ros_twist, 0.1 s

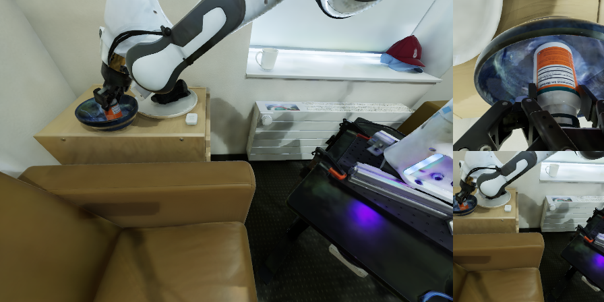R 757 505 52, 47 33 -82, -57 82 1, 49. Camera 157 572 353, 47 -50 -72, -69 -73 5

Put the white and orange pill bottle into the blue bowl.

twist: {linear: {x: 0.000, y: 0.000, z: 0.000}, angular: {x: 0.02, y: -0.01, z: 0.01}}
gripper: {position: 0.075}
